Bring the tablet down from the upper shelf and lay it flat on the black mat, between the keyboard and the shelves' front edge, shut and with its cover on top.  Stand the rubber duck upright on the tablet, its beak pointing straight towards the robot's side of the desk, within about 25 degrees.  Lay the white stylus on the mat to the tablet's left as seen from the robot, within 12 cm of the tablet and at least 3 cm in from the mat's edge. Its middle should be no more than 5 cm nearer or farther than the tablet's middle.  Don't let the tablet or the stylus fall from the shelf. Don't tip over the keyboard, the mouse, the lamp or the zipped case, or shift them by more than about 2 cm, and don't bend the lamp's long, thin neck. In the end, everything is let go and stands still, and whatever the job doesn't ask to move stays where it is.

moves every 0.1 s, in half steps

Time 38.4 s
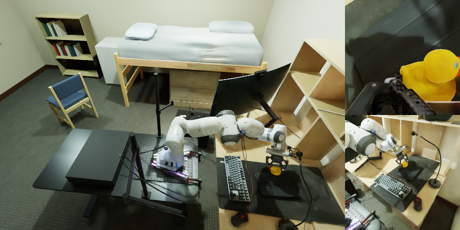C543 R690792411496578438421536550065e585692429

R507486448478476534490
R507484446478476534490
R508484444475476533490
R510484441475476533490
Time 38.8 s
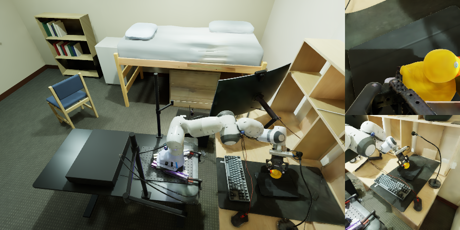C543 R687792404489569428409523536065e586696432

R508484442475476533490
R508484444475474533490
R508482444475474533490
R507484446475476531490
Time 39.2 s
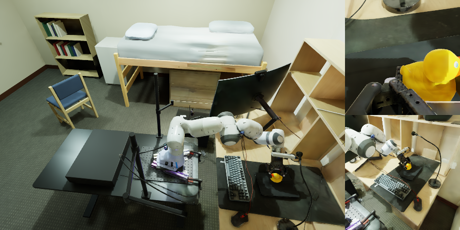C543 R685791396487557419403508521065e587700434

R507486448477476530490
R509506460481482522490
R511520472488488512490
R513528480491492506490
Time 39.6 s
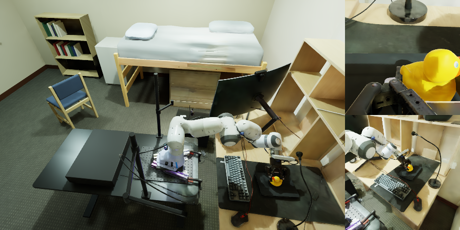C543 R683794391487549414401497512065e588703435

R516520487494494501490
R521516490
R525510492
R527508493
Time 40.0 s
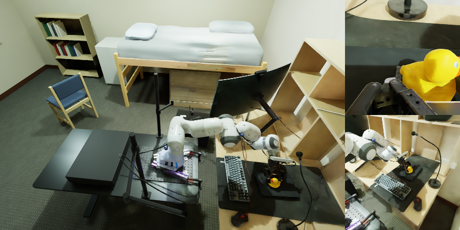C543 R682798390487547413401494511065e588706435

R529510493
R529512493
R527512491
R527510491
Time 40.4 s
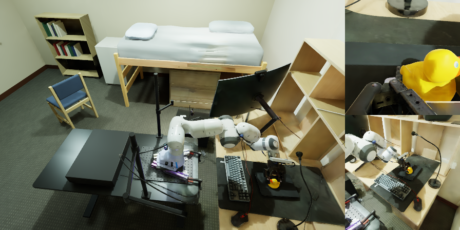C543 R682801390487547413401494511065e588708435

R529504491499498494490
R529500493499498494490
R529496493499498494490
R527494493499498494490
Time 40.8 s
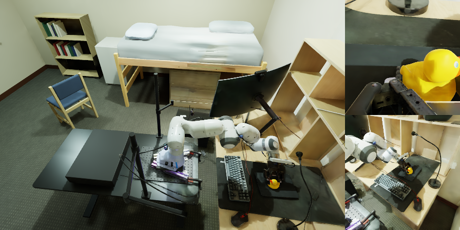C543 R682802390487547413401494512065e589710436

R525492494499498494490
R525492494499498494490
R521494494
R516498497
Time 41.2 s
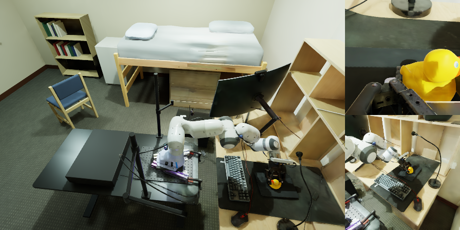C543 R684801390488546412401496511065e589711436

R510502498
R504502499
hold
hold
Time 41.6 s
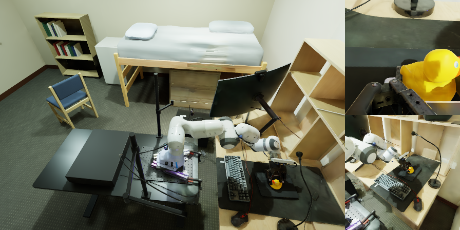C543 R686801389489547412401497511065e589712436

hold
hold
R498500500500500500523
R498500500500500500523
R498500500500500500523
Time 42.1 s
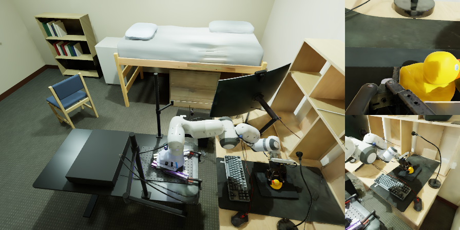C543 R686801389489547412401497511077e589712436

R498500500500500500516
R498500500500500500506
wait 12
R501474520
R503452540
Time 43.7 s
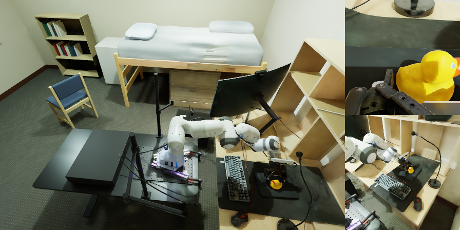C543 R686800390490547412401497510088e589711437

R499422565505504493500
R492400585510508486500
R479398587518514477500
R467406581523518468500
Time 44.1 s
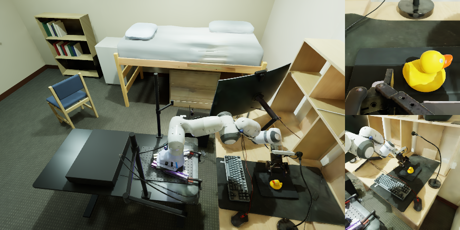C543 R688789401493552415401505511088e587702439

R460416572526522463500
R456426564527522459500
R458434560529520458500
R458436560529520456500
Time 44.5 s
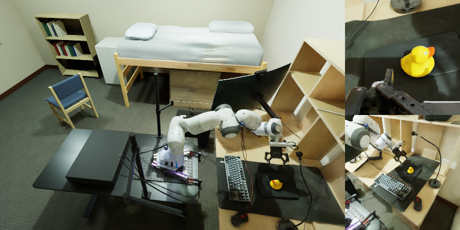C543 R686777411496563422405522522088e583685437

R460434562529520456500
R461432566529520456500
R467426565529520456500
R472422562529518456500
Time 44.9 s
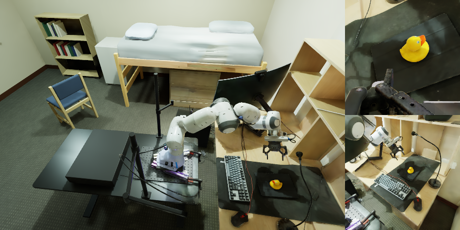C543 R683768421505573431414538535088e575670434

R481418556529518456500
R487414553529520456500
R498408547529520456493e431424498
R506404546529520454493e433432501
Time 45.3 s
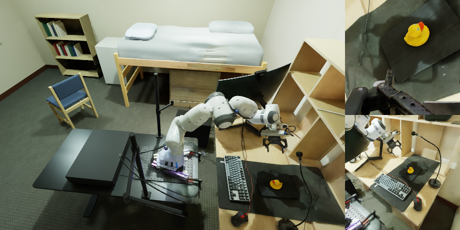C543 R683756428516579441428550548083e566659433

R515400542527520455491
R521398539527520455500
R525398536527520457493
R527398538529518456500
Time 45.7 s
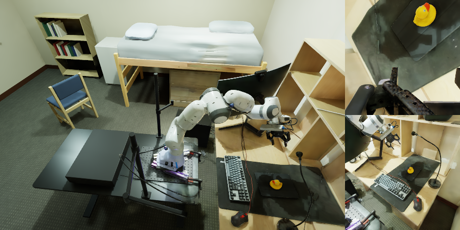C543 R687742434529581449445558560075e559652433

R529396538529518456491
R529396540529518456495
R529396540529518456492
R530396542529518456500
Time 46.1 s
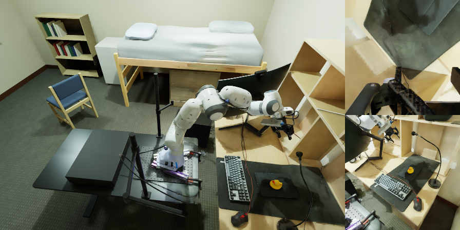C543 R693727439543579457464559572066e553647434

R530396542529518458493
R532396541529518458500
R532394541529518458493
R533394539529518456500
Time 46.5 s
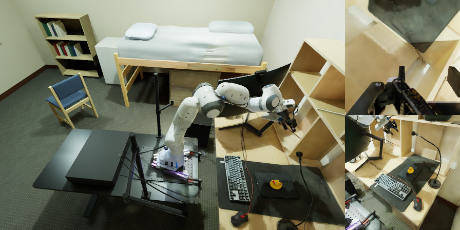C543 R697712444556574464483554582058e548645435

R535392537527518457492
R538392534527520455500
R540390534525520455493
R544388533525518455500
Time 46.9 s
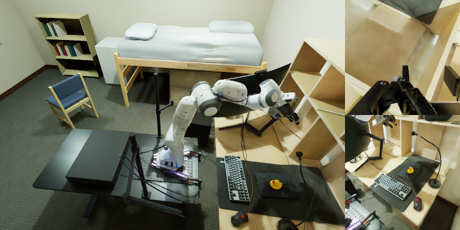C543 R701699449568566467501543590049e545643436

R551386536525518455493
R555386537525518455495
R572396542524518453493
R587406546526518453500
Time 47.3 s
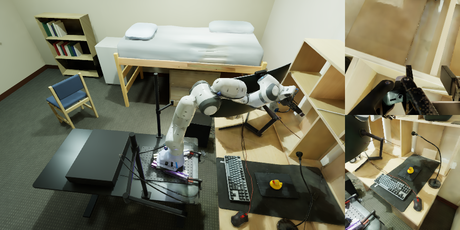C543 R707684454578553468518530594041e545643438

R606430547523516457500
R620452546522514464500
R627468541521512468500
R628478537517512471500
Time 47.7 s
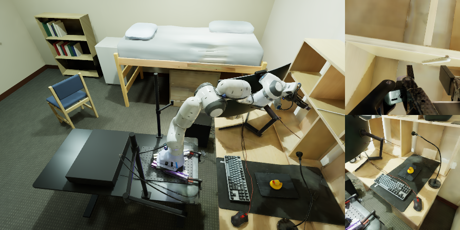C543 R718677461585543469527516595040e554648439

R623480529514512475500
R610482524512512478500
R596482518511512480500
R579482511507512483500
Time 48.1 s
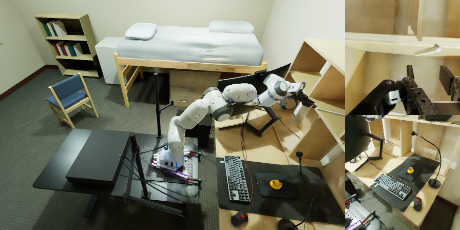C543 R730677466587537469530508595040e565657442

R568482504505512485500
R557482500506510487500
R550484497504510487500
R546486494504510489500
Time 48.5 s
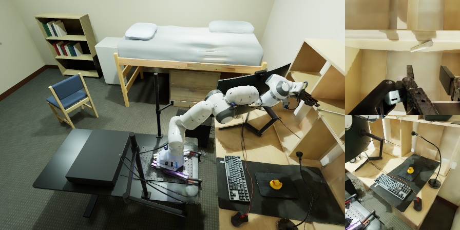C543 R736676468588535469532504595040e570664444

R542488495502510489500
R540488495503510491500
R537490493503510491500
R533490490503510491500
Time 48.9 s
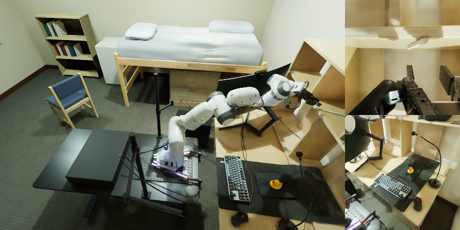C543 R739675470589533468533501594040e573668446

R526492487501508494500
R520492484499508494500
R517492481499508496500
R513492481499508496500
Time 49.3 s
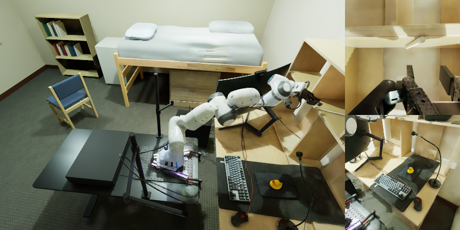C543 R741675470589532468534500594040e575670447

R513494481499508496500
R512494486499506496500
R508490490499504496500
R505488493
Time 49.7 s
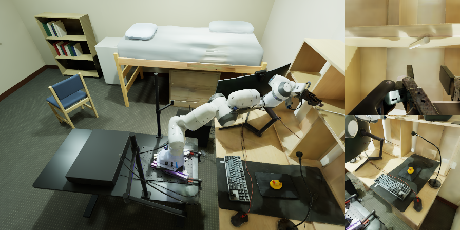C543 R742675468589531466536501593040e576673447

R501490496
R500494498
hold
hold
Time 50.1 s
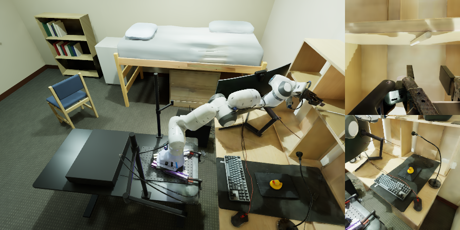C543 R742674468589530465536500593040e577673448

hold
hold
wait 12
R508512497500500500495
R517524493500500500495
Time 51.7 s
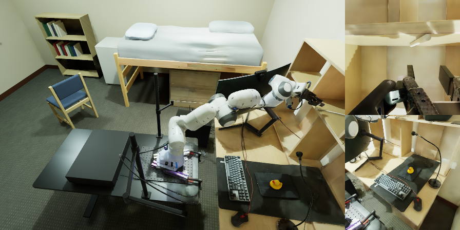C543 R743675468589530465536501593037e577674448

R517524493
R523530490
R527528489
R529524489
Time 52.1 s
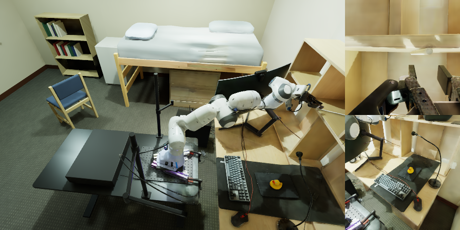C543 R744680467588532465537501593035e578675448

R525516494
R522512496
R516510501
R515510504
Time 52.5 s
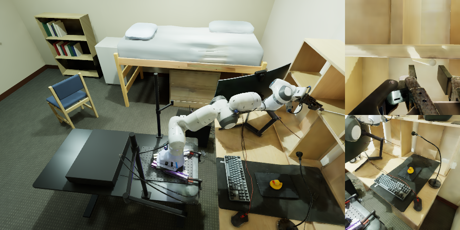C543 R745683466588532464537501593035e579678448

R513508504
R513512504
R511514504
R511512504
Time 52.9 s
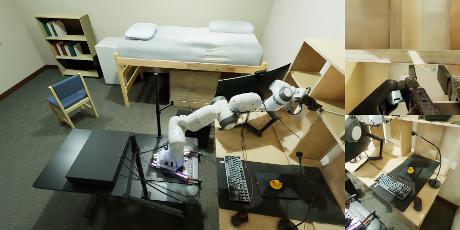C543 R746685466588531464538501593035e579678448

R509508505
R509506505
R507506505
R507506505
R507506505500498500465
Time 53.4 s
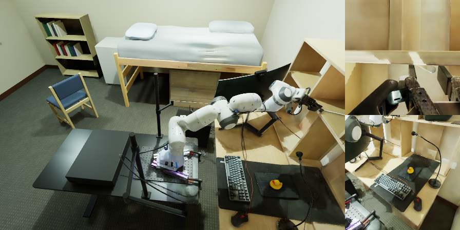C543 R746685466588531464537501593033e579679448

R507506503500498500465
R507506503500498500468
R506506499500500500479
R506506497500500500489
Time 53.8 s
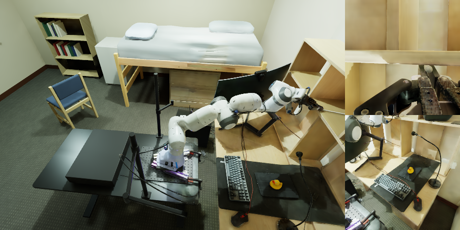C543 R746685467589530465536501593008e580679448

R504506497500502502492
R502506498500500502492
R502506500500500502492
R500506500
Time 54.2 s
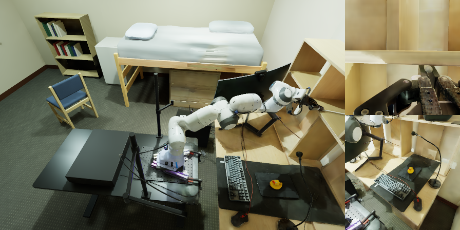C543 R747685466589530465536500593008e580680448

R500506500
R498506500
R498506500
R498506500
R498506500
R498506500
R498506500
R498506500
R498506500
R498506500
R498506500
R479488508
R460470515500500500492
R431466522
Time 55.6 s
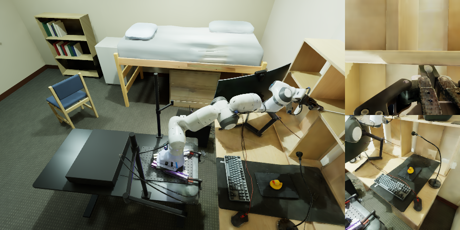C543 R746685467589530465536500593008e579678448

R403462527500500502492
R394460520500500502492
R380462509498502502492
R372468498499502504492
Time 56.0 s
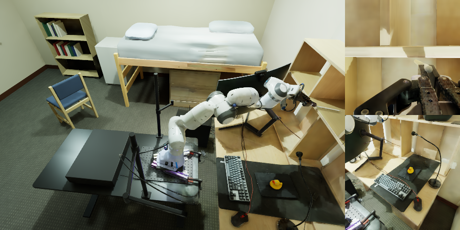C543 R737682474589533468534500594008e572667447

R363476495
R383480490
R379482495498504502492
R376482497500502502492
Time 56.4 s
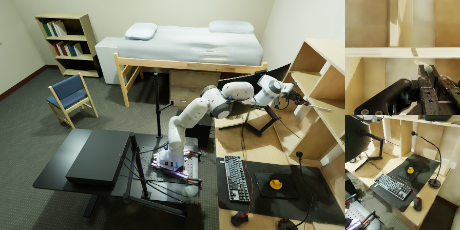C543 R725682476588535468534501594008e562655446

R368482503501502504492
R387480501
R386494496501500506492
R382508488503500508492
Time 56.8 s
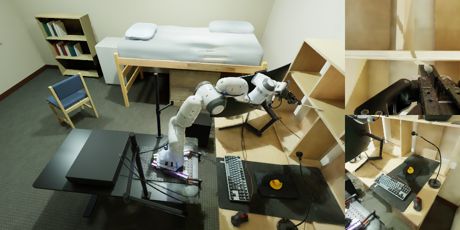C543 R713682477587538468534502594008e552647445

R378522485504498511492
R398514487503498508492
R415530476504496511492
R429546466504494513492
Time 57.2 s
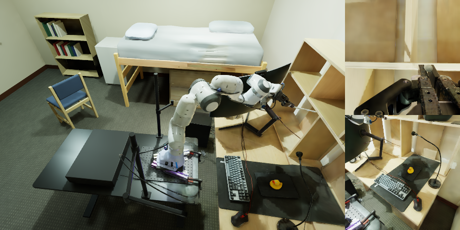C543 R703688474584544470533502594008e544643444

R440562456505492517492
R451542464502494512492
R457542463502492512492
R461542462500492514492
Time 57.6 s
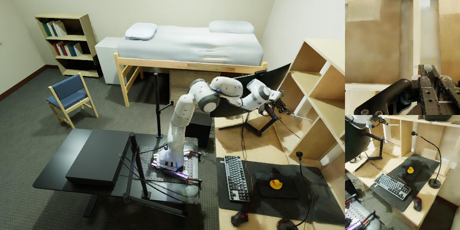C543 R700699468581552473531501595008e543642441

R462552458501490516492
R466536465500492512492
R468538465500492512492
R469544465502492514492
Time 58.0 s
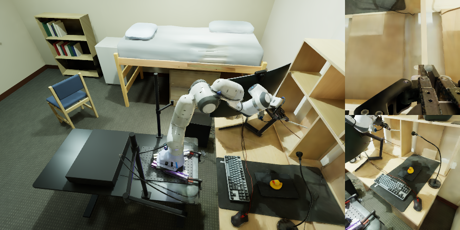C543 R698708462577559476529502596008e543642439

R471556460503490516492
R476542468502490512492
R478546467502490514492
R480552467502490514492
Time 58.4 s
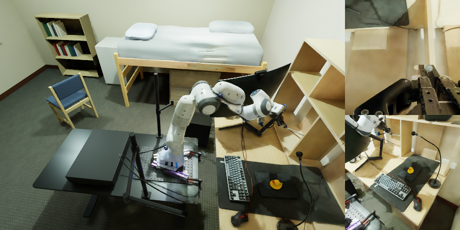C543 R696718455572566479526502596008e544642437

R479560463503490516492
R483544473502490512492
R483548473502490512492
R483550471504490513492
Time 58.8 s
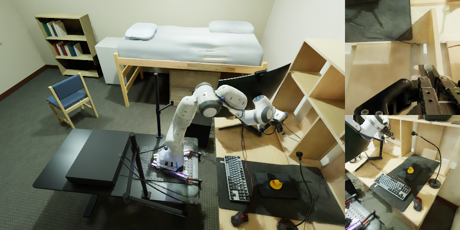C543 R694728449566573482524503597008e547644434

R482560467505490515492
R483544474504490511492
R485546474504490511492
R485550474504488513492
